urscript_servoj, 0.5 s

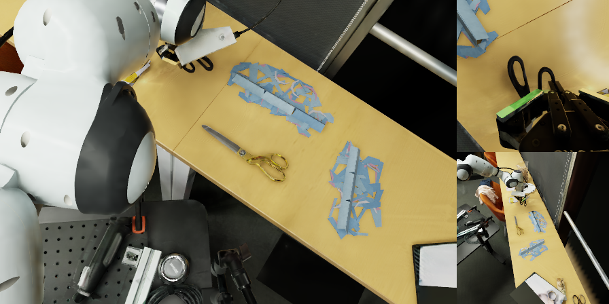R joints -13 50 -6 -81 6 132 -50, 691 -218 65, 0 0 -100, -50 87 0, 7. Camera 156 -197 852, 34 -16 -93, -5 -99 15
servoj([-0.2239, 0.8766, -0.1051, -1.4200, 0.1032, 2.3029, -0.8798])
rq_move(236)

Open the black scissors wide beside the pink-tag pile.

servoj([-0.2233, 0.8753, -0.1057, -1.4229, 0.0957, 2.3030, -0.8722])
rq_move(255)
